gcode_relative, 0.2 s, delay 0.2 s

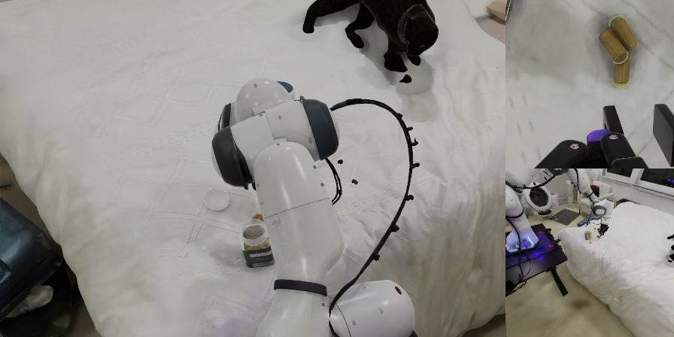R 644 -214 66, 0 0 -100, 100 -8 0, 27. Camera -607 420 1454, 67 -31 -68, -42 -91 0

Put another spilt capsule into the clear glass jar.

G91 G1 X1.4 Y3.7 Z-13.9 A0.0 B0.2 C0.7 S26.7
